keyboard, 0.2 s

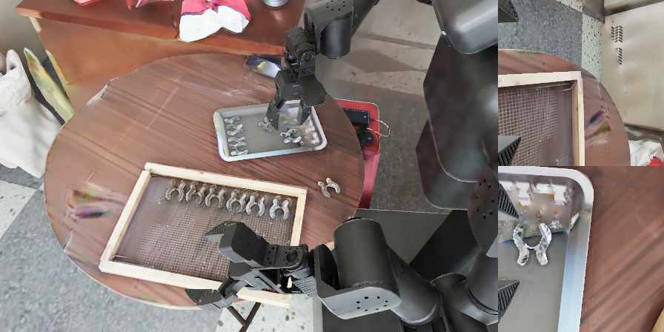R 110 801 770, -1 100 0, -96 -1 -28, 65. L -107 713 308, -78 59 21, 25 -2 97, 108. Camera 846, 0 79 61, 100 0 0

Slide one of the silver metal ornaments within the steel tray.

R> d3 f4 s4 x1
